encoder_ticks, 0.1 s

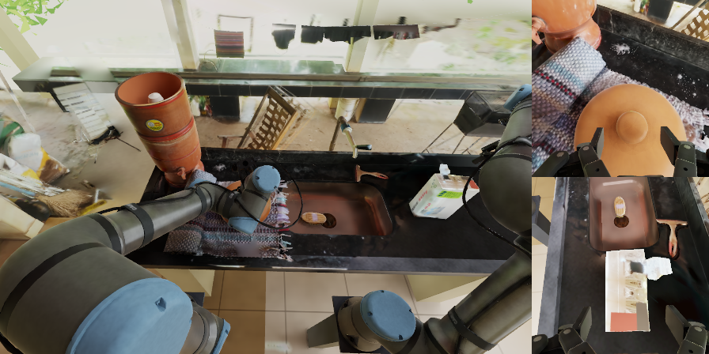R joints -131 -125 -50 -114 108 -130, 454 -769 275, -2 47 -88, 100 -6 -6, 88. L joints -114 -88 -130 -31 117 -50, 428 105 163, 49 28 -82, 51 -86 0, 70. Camera -97 21 894, 63 0 -78, 2 -100 2
558,624,1479,746,3276,567,88,747,1041,570,1692,3380,1479,70

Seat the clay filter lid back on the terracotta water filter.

558,624,1479,746,3276,567,88,742,1038,572,1689,3381,1473,70
